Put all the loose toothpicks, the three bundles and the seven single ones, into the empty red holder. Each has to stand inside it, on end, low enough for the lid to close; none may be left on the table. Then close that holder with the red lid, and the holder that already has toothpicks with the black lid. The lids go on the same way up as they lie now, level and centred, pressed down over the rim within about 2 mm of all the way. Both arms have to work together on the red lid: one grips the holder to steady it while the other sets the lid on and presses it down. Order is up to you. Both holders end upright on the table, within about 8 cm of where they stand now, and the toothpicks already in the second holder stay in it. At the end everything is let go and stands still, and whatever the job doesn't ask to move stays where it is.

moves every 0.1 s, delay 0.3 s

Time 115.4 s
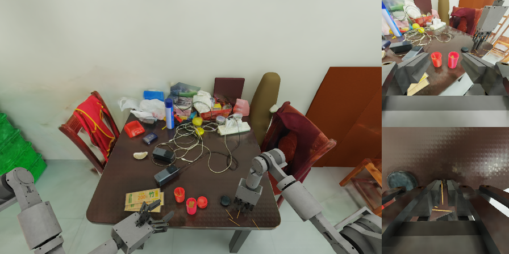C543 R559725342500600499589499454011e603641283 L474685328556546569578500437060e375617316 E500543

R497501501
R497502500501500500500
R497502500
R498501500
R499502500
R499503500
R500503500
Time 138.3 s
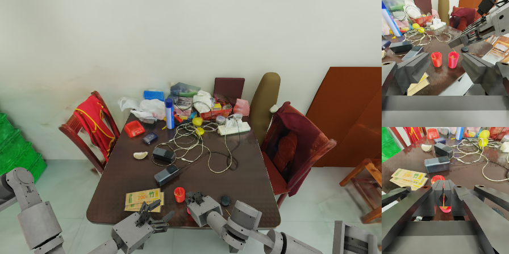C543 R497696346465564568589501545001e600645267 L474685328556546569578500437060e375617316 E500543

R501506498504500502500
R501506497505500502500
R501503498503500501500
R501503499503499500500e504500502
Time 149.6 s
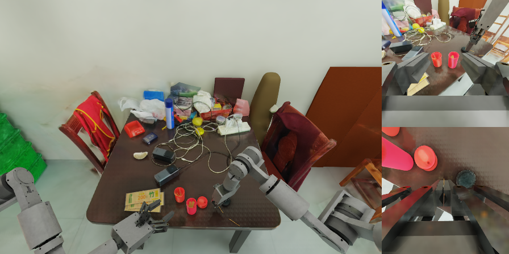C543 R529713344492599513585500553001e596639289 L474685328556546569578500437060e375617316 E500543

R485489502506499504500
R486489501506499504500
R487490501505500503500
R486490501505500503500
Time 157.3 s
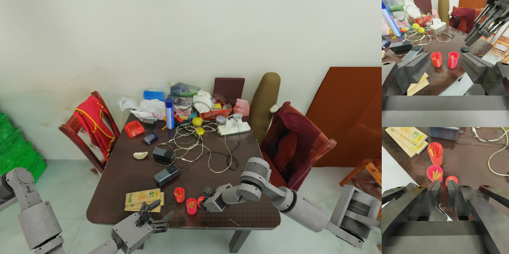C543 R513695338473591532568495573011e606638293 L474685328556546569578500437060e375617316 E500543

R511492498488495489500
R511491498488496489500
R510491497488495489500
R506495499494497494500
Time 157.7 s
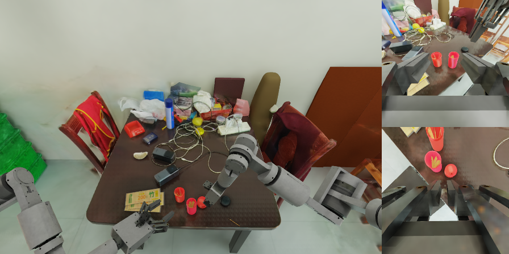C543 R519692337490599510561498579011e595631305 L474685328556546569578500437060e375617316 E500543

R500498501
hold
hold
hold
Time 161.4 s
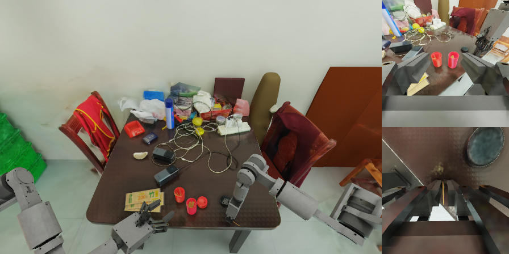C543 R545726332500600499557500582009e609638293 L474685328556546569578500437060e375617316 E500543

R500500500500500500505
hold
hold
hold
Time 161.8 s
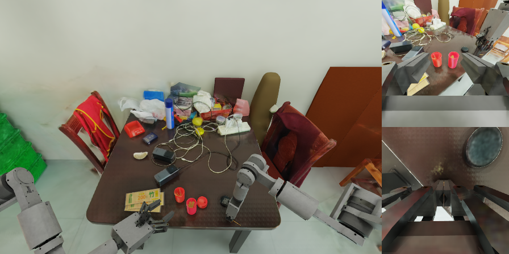C543 R545726332500600500557500582001e608638293 L474685328556546569578500437060e375617316 E500543

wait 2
R493490502
R488480504501500501500
R484481506503500503500
R482485506503501504500
R482487505503501505500
R483487505504501505500
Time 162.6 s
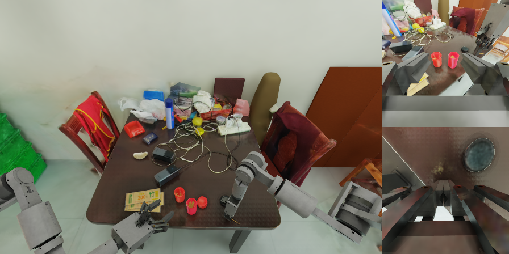C543 R542722333499600501556500583001e607638294 L474685328556546569578500437060e375617316 E500543

R483487505504501504500
R483487505504500504500
R484487505504500505500
R485488504504501505500
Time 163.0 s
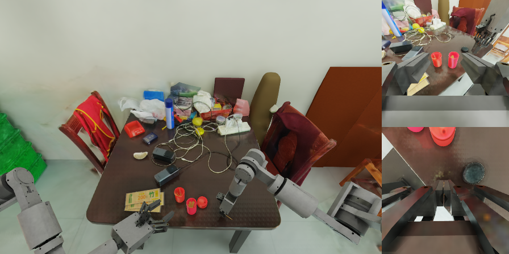C543 R534716335492600506558500582001e606638294 L474685328556546569578500437060e375617316 E500543

R485488504504501504500
R484488505504501504500
R485489504504501505500
R486489504503501505500
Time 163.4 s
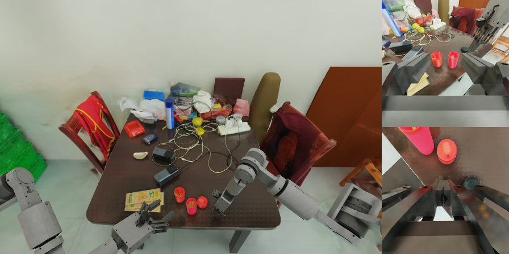C543 R527710337485598512558499581001e606638293 L474685328556546569578500437060e375617316 E500543

R486489504503501504500
R486488504504501504500
R486489504504500505500
R487490504504500505500
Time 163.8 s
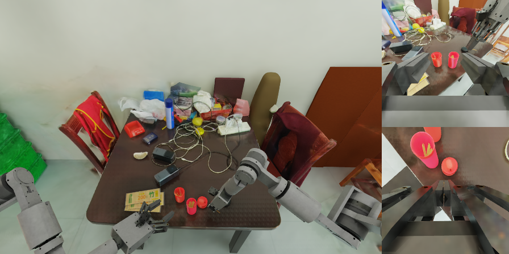C543 R521705339479596517560499580001e605639292 L474685328556546569578500437060e375617316 E500543

R488490503504501504500
R488490503504501504500
R487490503504501505500
R488492503503501505500
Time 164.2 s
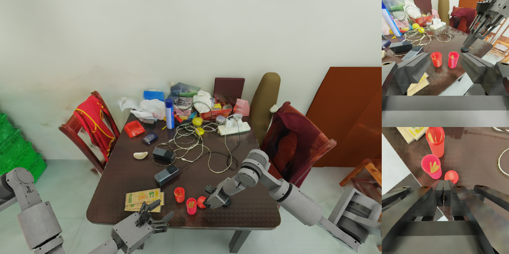C543 R515701341472593523560498580001e605639290 L474685328556546569578500437060e375617316 E500543

R488494503503501504500
R488495503504501504500
R488497503504500505500
R488498503504500505500
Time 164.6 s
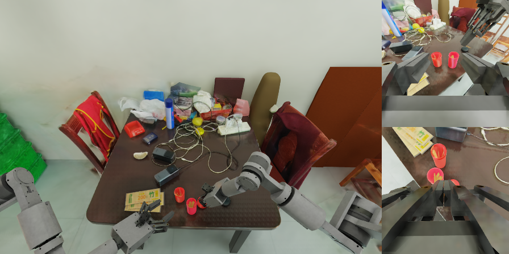C543 R509696342466589529562498578001e605640287 L474685328556546569578500437060e375617316 E500543

R489498502504501504500
R489498502504501504500
R489498502504501505500
R490498502503501505500
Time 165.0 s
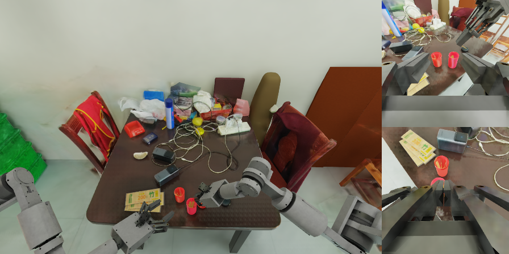C543 R504695344460585534563498578001e606641285 L474685328556546569578500437060e375617316 E500543

R490498502503501504500
R490498502504501504500
R491499502504500504500
R492500502504500505500
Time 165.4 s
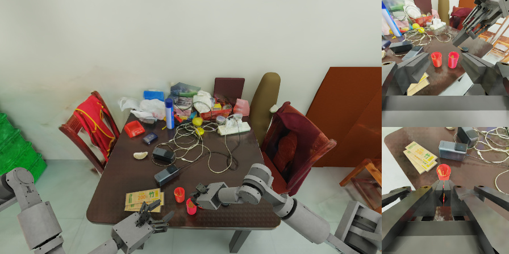C543 R499694345455580540564498577001e607643281 L474685328556546569578500437060e375617316 E500543

R494502501504501505500
R496505500503501504500
R499507499503501504500
R501508499504501505500
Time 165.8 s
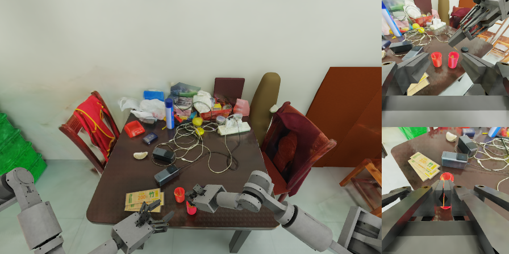C543 R494693345449573545565498576001e608644277 L474685328556546569578500437060e375617316 E500543

R502507498504501505500
R503507498504501504500
R503507499504501504500
R502507499504500504500
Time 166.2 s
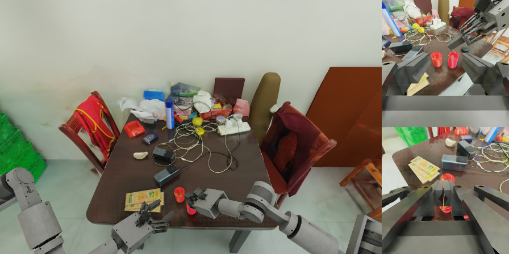C543 R494696345445567549566499575001e612645272 L474685328556546569578500437060e375617316 E500543

R502506498504500504500
R503506498503501505500
R502504499502501503500
R502503499502500502500
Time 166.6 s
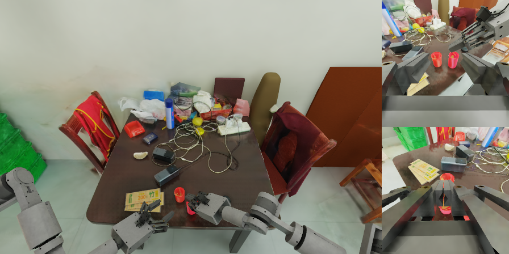C543 R495698345441560554567499575001e616645266 L474685328556546569578500437060e375617316 E500543

R501503498503500503500
R501503499502501502500
R502503499502501503500
R501503499503500504500
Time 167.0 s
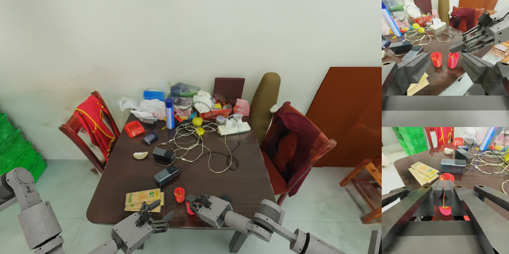C543 R496700344439555557567499574001e618645262 L474685328556546569578500437060e375617316 E500543

R502503499502500502500
R501502499502501502500
R501503499502501503500
R501502498502500503500
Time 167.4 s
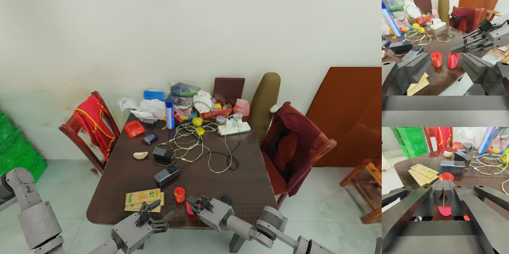C543 R496701344437550559568499573001e619645258 L474685328556546569578500437060e375617316 E500543

R502502498503500503500
R502502498503501504500
R501501499502501503500
R500502499
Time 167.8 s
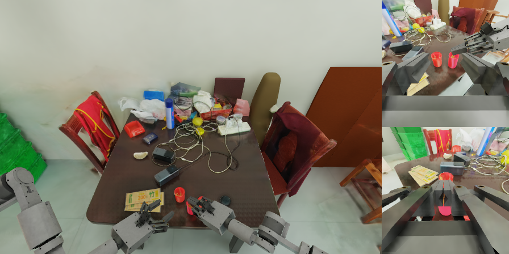C543 R497703343435546561569500573001e619645254 L474685328556546569578500437060e375617316 E500543

R500503499
R500503500
R500502500
R500501500
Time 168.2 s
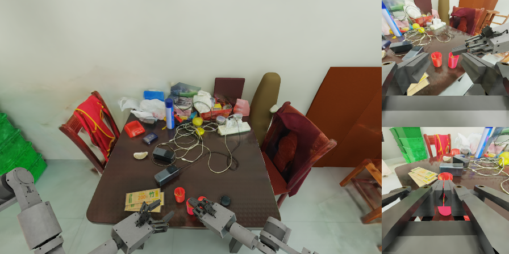C543 R498704343435542563569500572001e619645251 L474685328556546569578500437060e375617316 E500543

R499501501
R499501500
R500501500
hold
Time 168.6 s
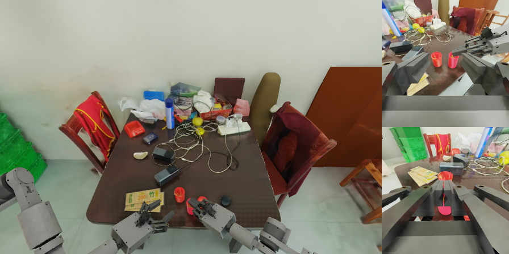C543 R498705343435542563569500572001e618645250 L474685328556546569578500437060e375617316 E500543

hold
hold
hold
R500500500500500500511
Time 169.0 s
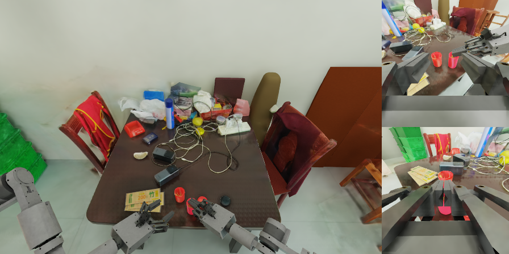C543 R498705343435542563569500572001e618645250 L474685328556546569578500437060e375617316 E500543

R500500500500500500511
R500500500500500500508
hold
hold
hold
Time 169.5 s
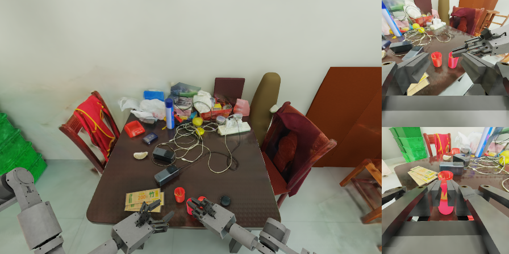C543 R498705343435542563569500572010e618645250 L474685328556546569578500437060e375617316 E500543

hold
R500493500
R500486500
R502489502494505499500
R505496504489511498500
R503498502493507499500
hold
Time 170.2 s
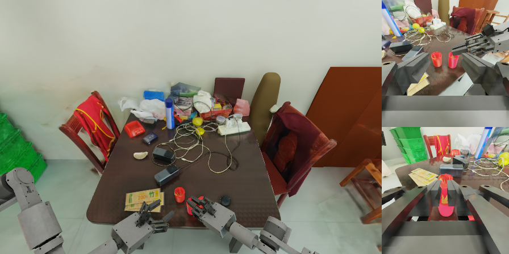C543 R498702343436544563571501571011e618645250 L474685328556546569578500437060e375617316 E500543

hold
hold
hold
R502499502494506500540
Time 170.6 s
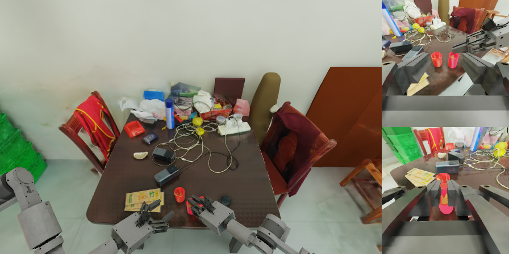C543 R499701344441549564576506565011e613645247 L474685328556546569578500437060e375617316 E500543

R505497504489511499540
R504495503488512499540
R505497503487513498524
R504496503486513498512
R503495503487512499500e471498510
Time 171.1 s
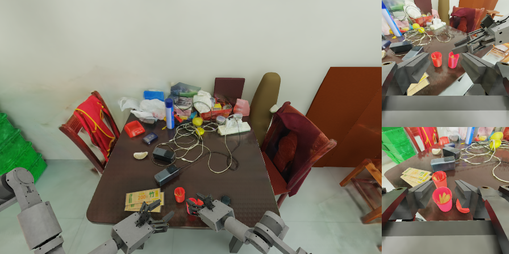C543 R501701345449557564582511556048e607645244 L474685328556546569578500437060e375617316 E500543

R504496504487512499500e476498519
R504495505488512498500
R504494504488513498500
R504496503487513499500e478496530
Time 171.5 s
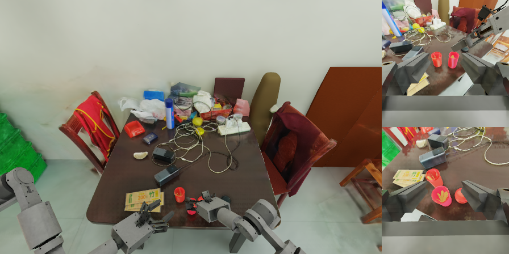C543 R503700346463572559592518535064e592644244 L474685328556546569578500437060e375617316 E500543

R503495503487512499500e485497539
R506495505488511498500
R504495505487512498500
R504495504487512498500e482489540
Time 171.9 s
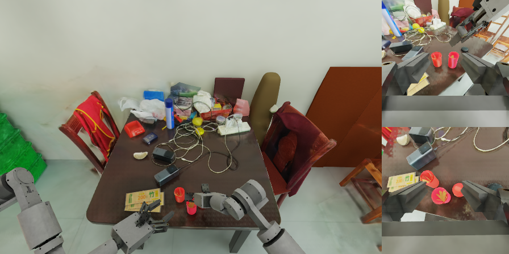C543 R505698347476583550597521513064e580641253 L474685328556546569578500437060e375617316 E500543

R503494504487512499500e489489544
R505495505488512498500
R504494505488512498500
R503494504487512499500e491483542
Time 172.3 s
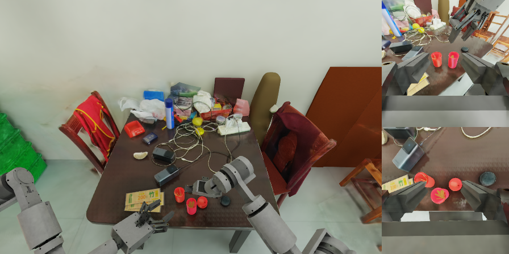C543 R508696349488593534598517488064e570636270 L474685328556546569578500437060e375617316 E500543

R504495504487512499500e497483545
R505494505487511498500
R504495504487512498500
R503494505488513498500
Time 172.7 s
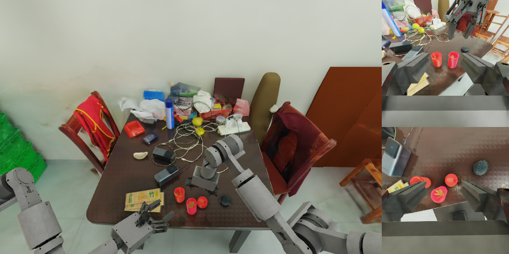C543 R510695350494598518594511469064e565630283 L474685328556546569578500437060e375617316 E500543

R502496503493507499500e502487524
R500498502e507498512
hold
hold
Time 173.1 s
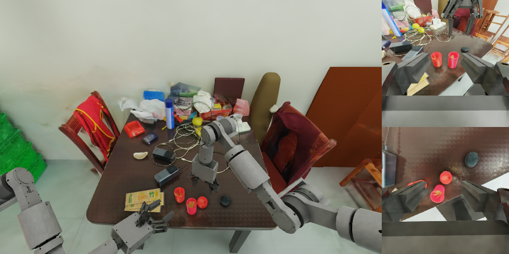C543 R511693351499600501588501452064e561622296 L474685328556546569578500437060e375617316 E500543

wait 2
R499508500e501501499
R498529500e504504498
R500551499e507506498
R503562497e509507498
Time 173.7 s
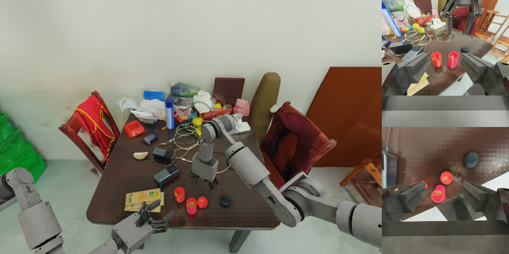C543 R512693352499600500588501452064e563621299 L474685328556546569578500437060e375617316 E500543

R506557495e508506498
R505537495e505504498
R502514498e502501500
R501503500
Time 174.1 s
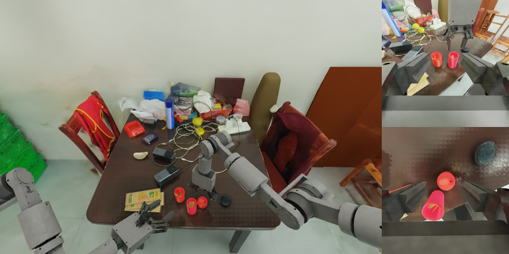C543 R512715351499600500588501452064e565623298 L474685328556546569578500437060e375617316 E500543

hold
hold
hold
R499500501
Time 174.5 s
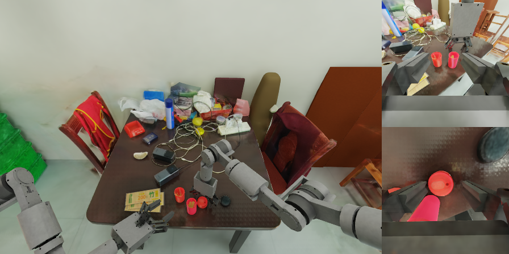C543 R514722349500600499588500452064e567624298 L474685328556546569578500437060e375617316 E500543

R498500502
R497499503
R497500503
R498500502
hold
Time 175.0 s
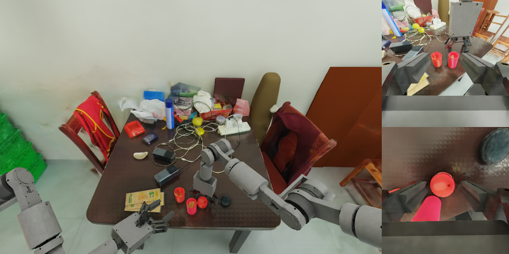C543 R513722351500600500588500452064e566624299 L474685328556546569578500437060e375617316 E500543

Re504500505
Re504500505
hold
hold
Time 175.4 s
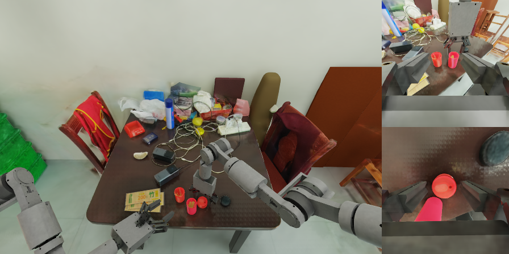C543 R512722351499600500587501452064e566623300 L474685328556546569578500437060e375617316 E500543

hold
hold
hold
R500502499
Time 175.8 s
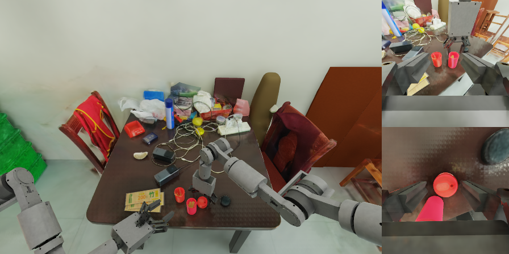C543 R512722351499600500587501451064e567623300 L474685328556546569578500437060e375617316 E500543

R501503499
R501503499
R501503499
R501503498
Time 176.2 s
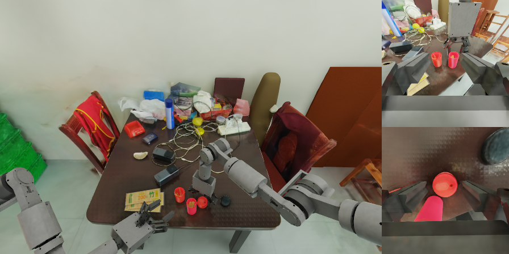C543 R512722351500600500588500452064e567623300 L474685328556546569578500437060e375617316 E500543

R501504499
R500504500e503498506
R500503500e503498507
R500503501
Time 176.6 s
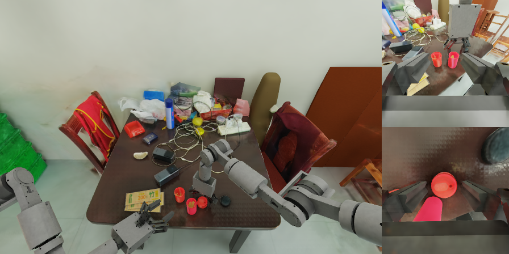C543 R513723351499600500588500452064e567623300 L474685328556546569578500437060e375617316 E500543

R500503500
R500503500
R500504500
R499502500
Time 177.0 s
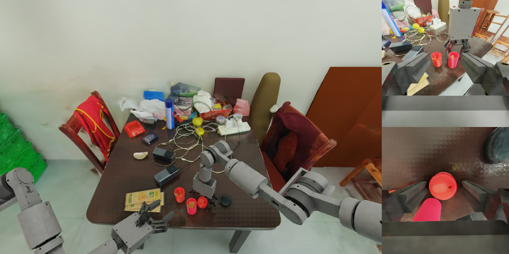C543 R513725350500600500588500452064e568623301 L474685328556546569578500437060e375617316 E500543

hold
hold
hold
hold
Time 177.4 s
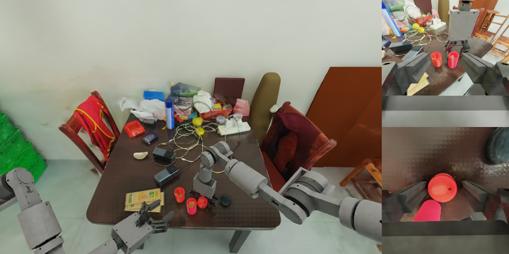C543 R513726351500600500587500451064e568623302 L474685328556546569578500437060e375617316 E500543

R500500500500499500495
R500500500500499500495
R500500500500500500495
R500500500500500500489
R500500500500500500489
R500500500500500500489
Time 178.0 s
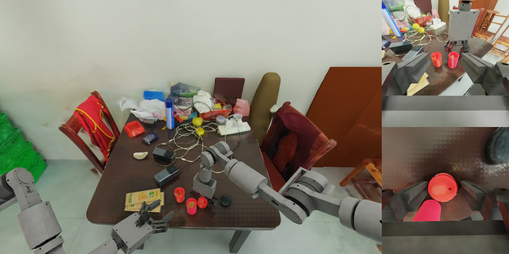C543 R513726350500600500588500452060e568623302 L474685328556546569578500437060e375617316 E500543

R500500500500499500489
R500500500500500500495
R500500500500500500495
R500500500500500500495
